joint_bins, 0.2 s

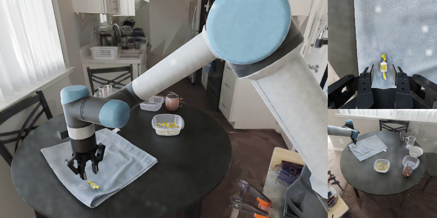R joints -167 -50 86 -126 -90 19, 645 287 76, 1 0 -100, -11 -99 0, 33. Camera 143 575 551, 51 -76 -41, -83 -56 1

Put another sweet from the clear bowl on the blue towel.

111 125 131 127 128 119 99
